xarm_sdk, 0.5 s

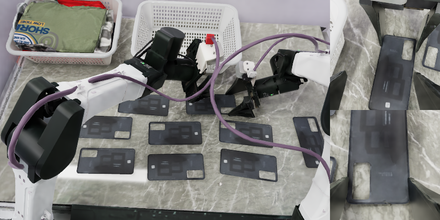R 389 -200 20, -2 89 -46, 100 0 -4, 75. L 404 -112 120, 20 -89 -41, -98 -20 -4, 85. Camera 9 12 702, 46 0 -89, 1 -100 0
right.set_servo_cartesian([389.1, -199.8, 20.3, -175.4, -62.5, 85.8])
right.set_gripper_position(748)
left.set_servo_cartesian([404.4, -111.6, 120.4, -174.2, -65.7, -83.7])
left.set_gripper_position(842)

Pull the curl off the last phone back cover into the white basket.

right.set_servo_cartesian([388.3, -192.1, 23.1, -178.5, -65.7, 89.5])
right.set_gripper_position(626)
left.set_servo_cartesian([387.9, -86.8, 101.6, -161.9, -68.9, -104.8])
left.set_gripper_position(849)
